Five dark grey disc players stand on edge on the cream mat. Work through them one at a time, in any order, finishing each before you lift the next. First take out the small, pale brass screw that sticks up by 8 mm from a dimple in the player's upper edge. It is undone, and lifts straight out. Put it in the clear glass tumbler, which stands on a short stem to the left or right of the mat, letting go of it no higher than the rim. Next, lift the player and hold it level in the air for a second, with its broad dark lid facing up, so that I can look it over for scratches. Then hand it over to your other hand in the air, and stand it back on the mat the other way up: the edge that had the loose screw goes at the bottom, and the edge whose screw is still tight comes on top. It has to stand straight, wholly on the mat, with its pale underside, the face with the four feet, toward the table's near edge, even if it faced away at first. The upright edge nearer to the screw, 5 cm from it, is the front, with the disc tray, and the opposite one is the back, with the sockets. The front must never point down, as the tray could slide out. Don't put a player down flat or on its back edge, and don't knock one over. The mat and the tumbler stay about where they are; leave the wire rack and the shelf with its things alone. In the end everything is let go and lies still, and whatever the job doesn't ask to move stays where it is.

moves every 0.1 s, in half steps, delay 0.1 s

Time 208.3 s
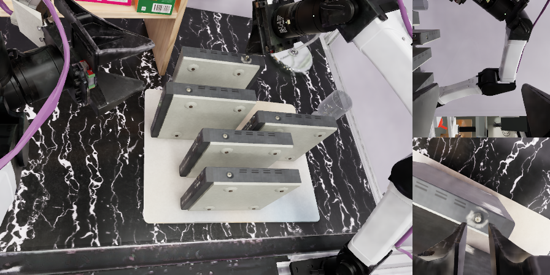C558 R560620374472580553586496551022 L505590325579500561498400502086

R503550494489500493500
R503542494490500495500
R505538494492500495500
R503538492492500495500
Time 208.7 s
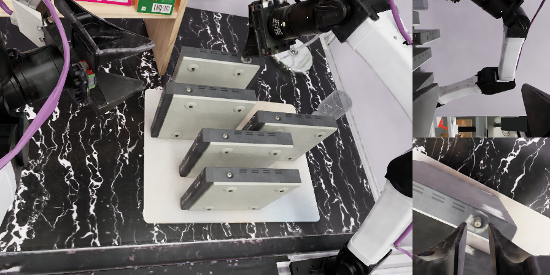C558 R560622374473581552586496551022 L505590325579500561498400502086

R503536494492500495500 L500502500
R502530496494500495500 L500504500500500502500
R500522498496500498478 L507508511509500513500
R500516500496500498478 L512514521515500526500
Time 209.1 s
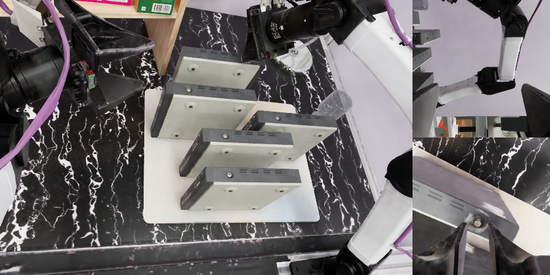C558 R560625373474583550586496551018 L505591325579500561498400502086

R498512502498500498487 L534518542533508548487
R498510500 L552512560549516566487
R498482502506500503500 L575512571564528579481
R498454504511500507500 L580524575571532588490
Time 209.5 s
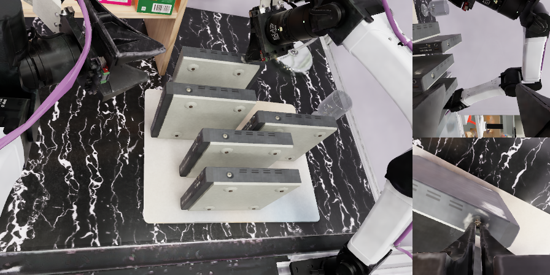C558 R560626373474583550586496551005 L509594332582509557518402489073

R500422504517502512497 L582534575576538593492
R500388504524502517497 L582540575580542595500
R535390496522512519497 L580540575586550596500
R570394488518522520497 L578540573588554594500
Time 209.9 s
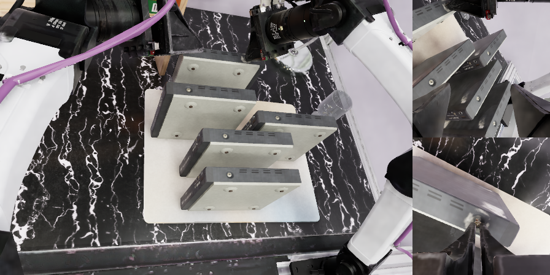C558 R560624373474582551586496551005 L523598346585526547549427451064

R629410478514538522497 L579540571590562592500
R670432474508548521497 L577540567593568591500
R688456472506556519497 L579542569592574581500
R688464474506558519497 L577548569587578570500
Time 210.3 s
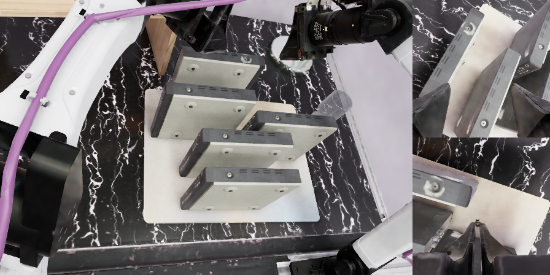C558 R581616371479579558594500533005 L536603360582543536548480415064

R681476480508556517497 L559580563560562555500
R680484488508556515497 L544612553535544544500
R682508510508552505497 L526600519513524532500
R684530530502548496497 L520560500506516519500
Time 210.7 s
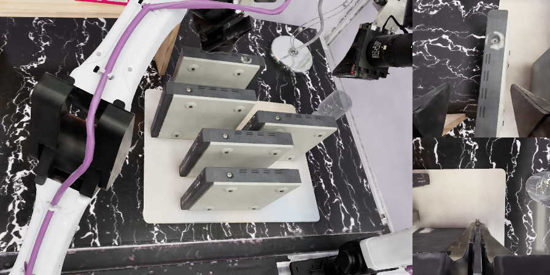C558 R613616368496578562600505501005 L545617373578556527522516404064

R650562561499528488497 L517508488507510509500
R622592584494512479497 L517476488510508501500
R567606568490498483497 L517474488508506499500
R530596541491494487497 L517472488506504499500
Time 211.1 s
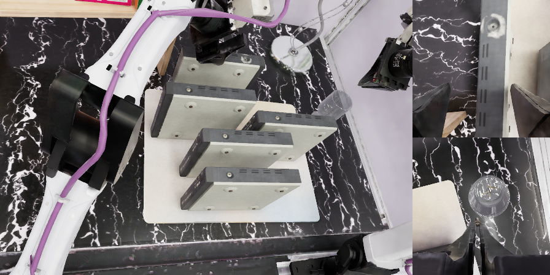C558 R637629375509582557598501482005 L545625374575561524517517403064

R510542519499494492497 L517472488504504496500
R507502513507496493497 L517472488504504496500
R506482515509498495497 L515474488504504496500
R505484511507500495497 L511474491
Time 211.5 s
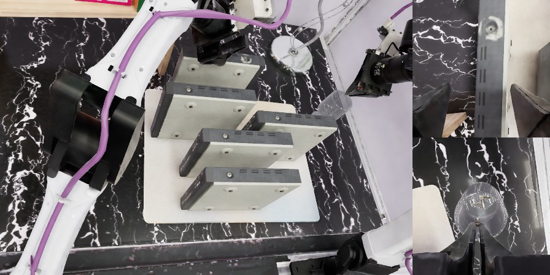C558 R639640377510584553599498485005 L546625373576561524516517403064

R505486507505500494497 L505474494
R505486507504500496497 L500474498
R503486506504500496497 L498476498
R502486504 L498478498
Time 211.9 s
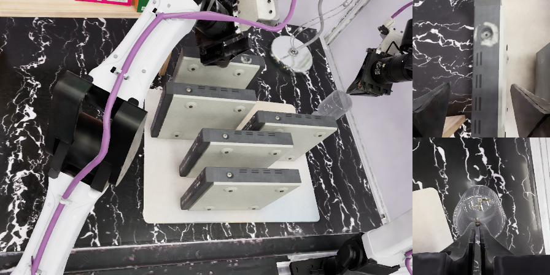C558 R639639378511584553599497484005 L547624372576561523515518403064

R502486504 L498484498
R500488504 L500496500
R500488504 L500506502
R498488504 L500510502
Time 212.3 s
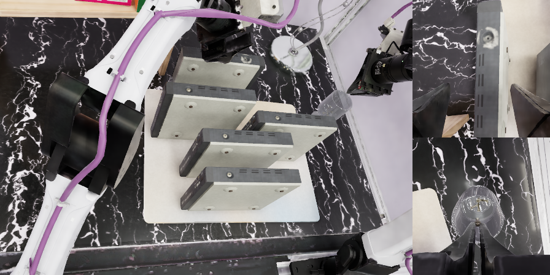C558 R640639378512584554599496484005 L547620372577559525516520403064

R498488504 L500510502
R498488504 L502510502
R498490504 L502510502
R498492502 L502510502
R498494500 L502510502
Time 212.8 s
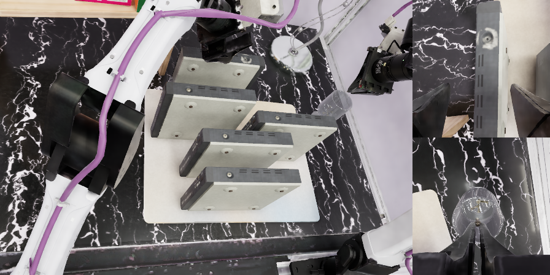C558 R639639378512583554599496484005 L547620372577559524515520403064

R500496500 L502510502
R500496498 L502510502
R500496498 L500510502
L500510502
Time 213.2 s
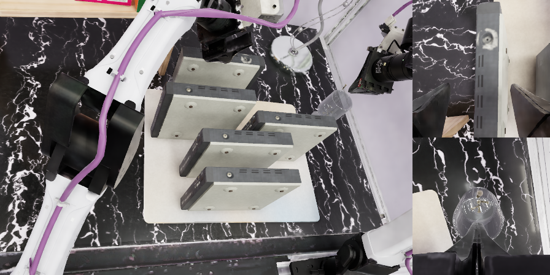C558 R639638378512583555599496484000 L548620372577559524515520403064

L500510502
L502510502
R500500500 L500500500500500500500
L500500500
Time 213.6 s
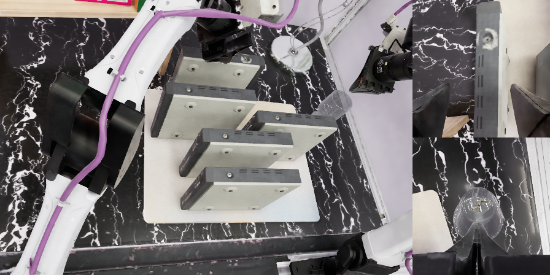C558 R639637378512583555599496484000 L548620372577559524515520403064

hold
hold
hold
R500504498
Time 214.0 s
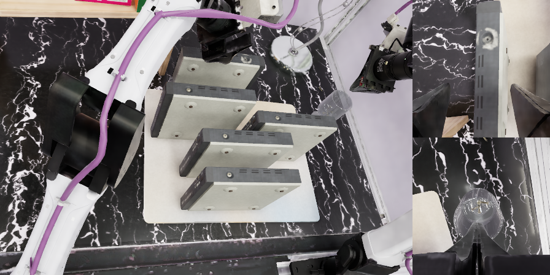C558 R639637379512582556599496484000 L548621372577559524515520403064

R500504498
R500506496
R498506496
R498506496
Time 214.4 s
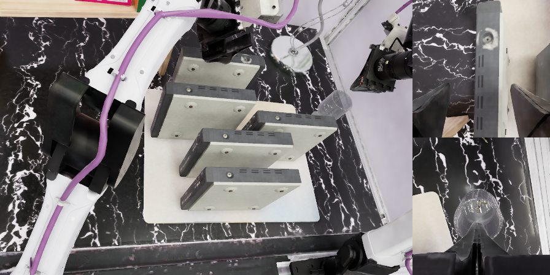C558 R639637379512582556599496484000 L548621372577559524515520403064

R498506496
R500506498
R500506498
R500504500
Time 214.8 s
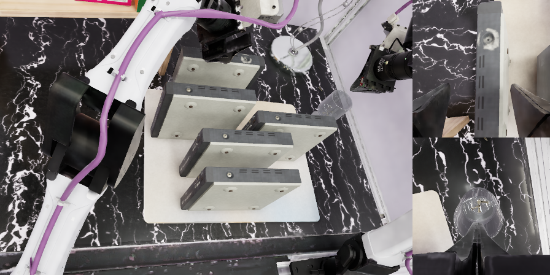C558 R639637378512582555599496484000 L548621372577559524515520403064

R500504500 L498496498
R500504500 L498494498
R500504500 L498494498
L500492498
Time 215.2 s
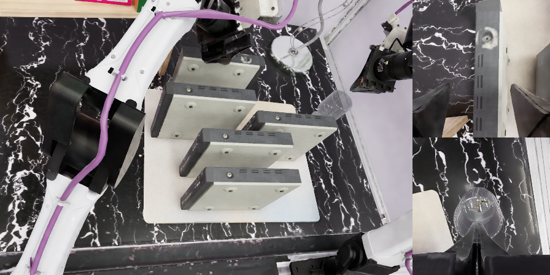C558 R639637378512583555599496484000 L548622372577559524515519403064

L500490498
L500488500
L500488500
L500490500
L500490500
L500492500
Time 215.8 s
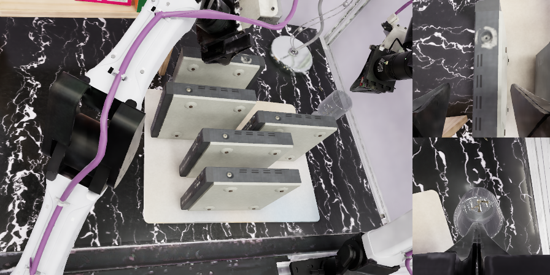C558 R639637378512583555599496484000 L548621372577559524515519403064

L500494500
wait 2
R506500521508508515500
R514498540515516532500
R533512570515512532500
R552522594513506526500
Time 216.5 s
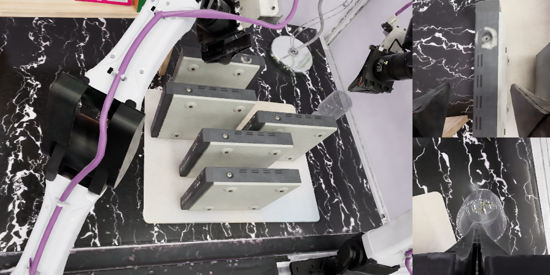C558 R640638380509583555598502482000 L548621372577559524515520403064

R537546599507486513500
R510568590498470504500
R506582573489460493514
R515586564486458484507
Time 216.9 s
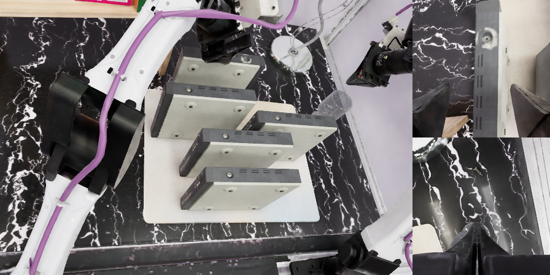C558 R647648394502584555598508483001 L548621372577559524515520403064

R502572551486460478518
R482558536488462477509
R471542525492468481513
R469534525498476486500
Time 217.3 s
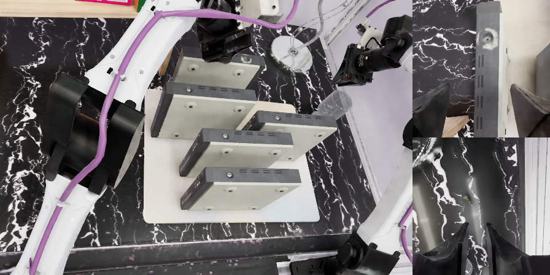C558 R648661402500587549600500500019 L548620372577559524515520403064

R486522515499486492500
R500518504498494496500
R508506505
R508496505
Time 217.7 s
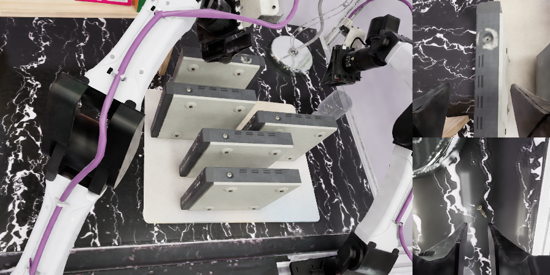C558 R644666404499589546600497508022 L548620372577559524515520403064

R508496505
R507494507
R508496505
R508496505
R508496505
R506496505
R504496504
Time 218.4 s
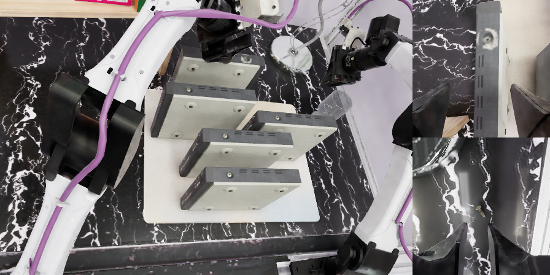C558 R644666404499588547600497509022 L548620372577559524515520403064

R502498504
hold
hold
hold
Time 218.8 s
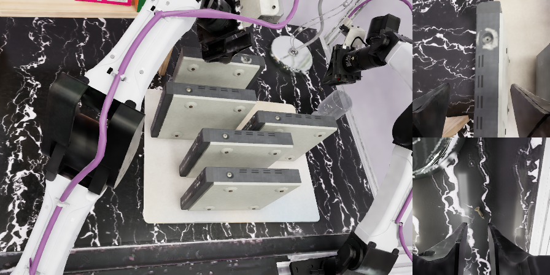C558 R645666404499588547600496509022 L548620372577559524515520403064

hold
R501510506502494500500
R503520510502488498500
R501526510502488500500
R499530506502490500500
R496526502502494502500
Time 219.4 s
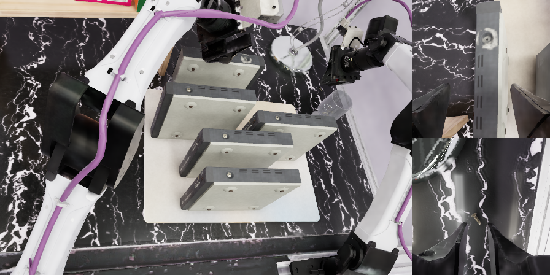C558 R645668406499588548599494512022 L548620372577559524515520403064

R496524500
R495530493497498506500
R493536487495498506500
R492540485493498505500
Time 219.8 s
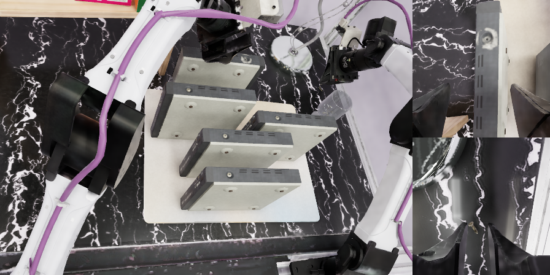C558 R646669408500586551599493513022 L548620372577559524515520403064

R492542483493498505500
R492536481493498505500
R492532481493498505500
R492526483493498505500
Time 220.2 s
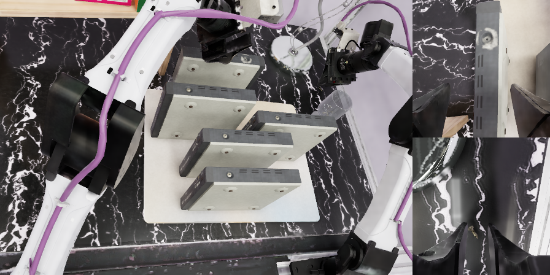C558 R646671408500586550599493514022 L548620372577559524515520403064

R492522485493498505500
R492522483493498505500
R492522483493498505500
R494520483493498505478
R495512487495498506478
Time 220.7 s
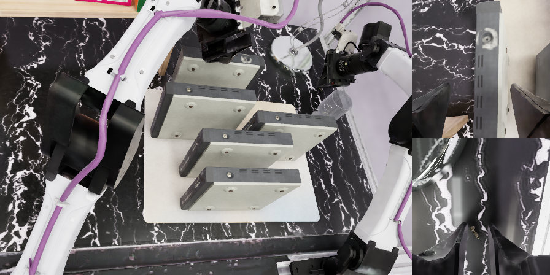C558 R645673407499587549599494514017 L548620372577559524515520403064

R499508492498500504488
R499510492
R499510490
R498510486494500501500
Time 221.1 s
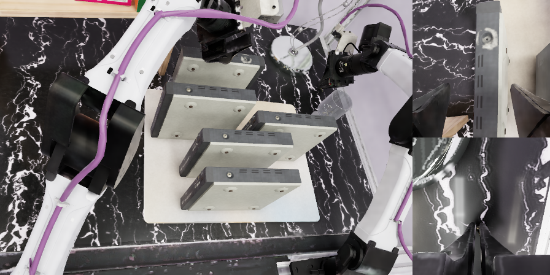C558 R645673407497587550599495515005 L548620372577559524515520403064

R497490488494500501496
R499470488494502501496
R495446487495506506496
R493426489497512510496
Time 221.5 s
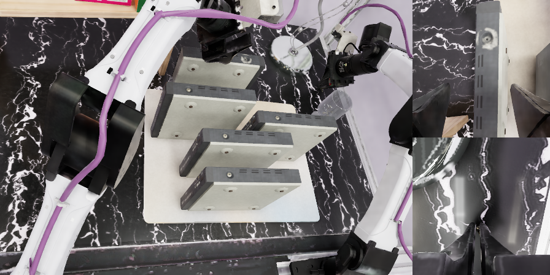C558 R645673406496587548599496515005 L548620372577559524515520403064

R501406488508528519496
R511390487517546528496
R515368470524554523496
R516346464530556515496
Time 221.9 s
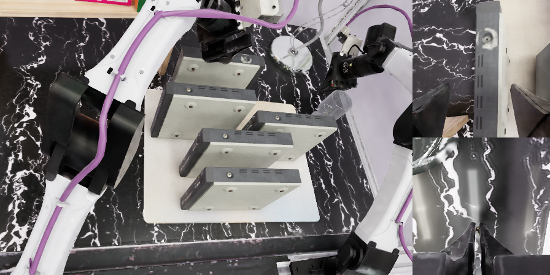C558 R644670400494589545600505504005 L548620372577559524515520403064

R508336461533550508496
R507338458532546502496
R508360443523538496496
R510382425513534491496
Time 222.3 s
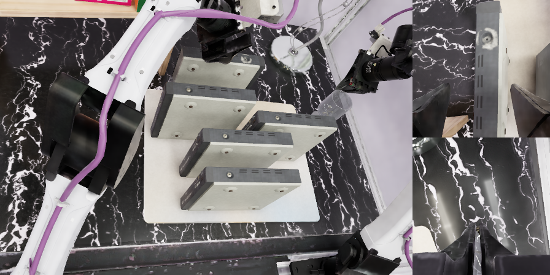C558 R645653391500585553598511483005 L548620372577559524515520403064

R498402423506516481496
R488416424501500470496
R471450453499488470496
R456482479501480474496
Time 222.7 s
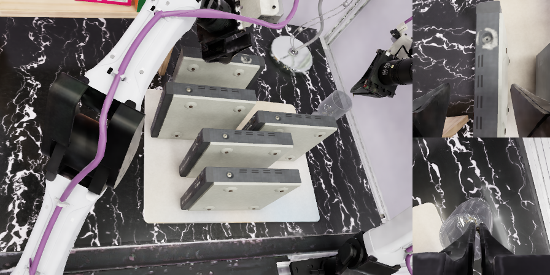C558 R645641380508583555597506476005 L548620372577559524515520403064

R464500494500484482496
R484502498500492486496
R503484506505498489496
R509478511507502491496
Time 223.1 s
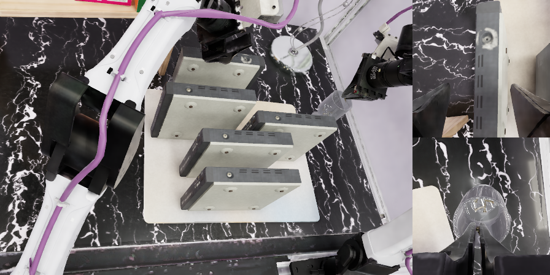C558 R638643377508585553599500485005 L548620372577559524515520403064

R507478511507502491496
R507478511507502491496
R507478511509502493496
R505478511509502493496
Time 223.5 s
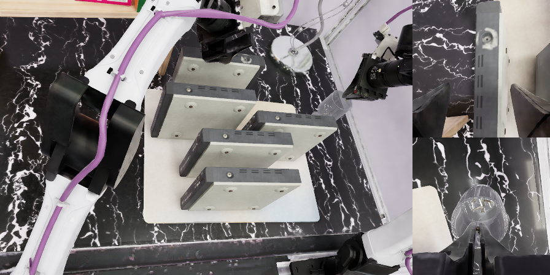C558 R639643377509585553599499485005 L548620372577559524515520403064

R503478510507502493496
R501480506507500495496
R499482506504500496496
R500482504
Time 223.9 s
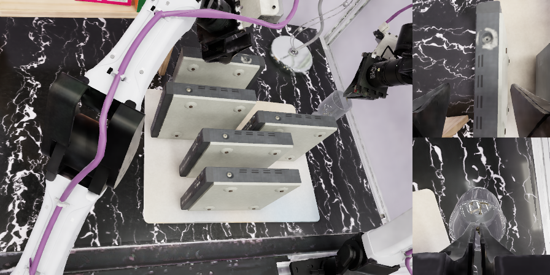C558 R639643378511584553599496485005 L548620372577559524515520403064

R502482504
R500482504
R500484504
R500488504
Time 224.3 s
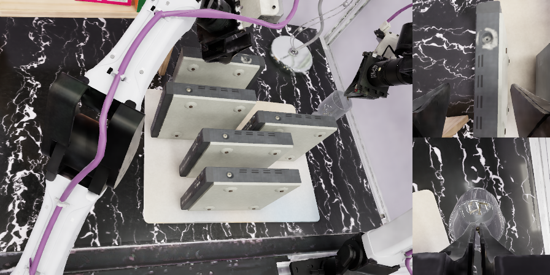C558 R640642378512583554599496485005 L548620372577559524515520403064

R500494502
hold
hold
hold
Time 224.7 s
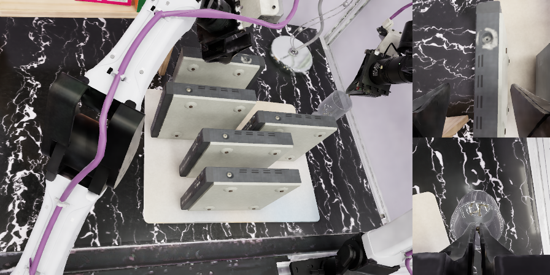C558 R640641378512582555599496485005 L548620372577559524515520403064

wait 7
R500514502502500500496 L500514504500498504500
R499526506504500500496 L499526506499498510500
R498548504 L501542508498496514500
R498570500 L503558510498496520500
R498570496500500500496 L509586507495496524500
R498558498498500500496 L513604506493498527500
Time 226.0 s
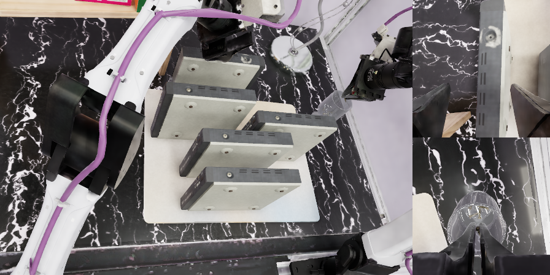C558 R640646378512582555599496484005 L547620372575561527517522404064

R500538504 L516614504491500525489
R500532504 L516622504487502523489
R498534500 L508610505486500519492
R496536496 L502594504488500515500
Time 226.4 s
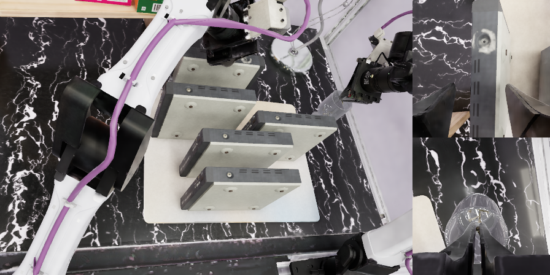C558 R640648378512581557599496484005 L550625372570566527515523404053

R497536494 L500580504489500513500
R497536494 L500570502491500511500
R497530494496500502514 L500568502491502511500
R498520500498500502510 L502568502491502511500
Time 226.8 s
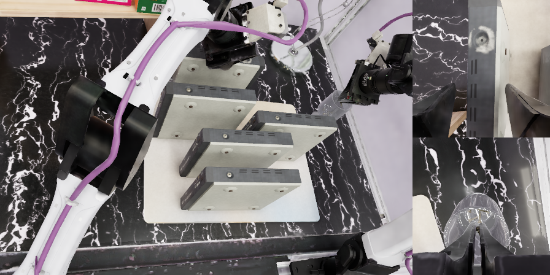C558 R639650378512582556599496485005 L550627372569567527515523404053

R498512496496500502509 L502564504493502509460
R499502490494500501500 L502546502495500506460
R495460489496498502500 L502512496500500502460
R491422489496494504500 L496502502506496501465
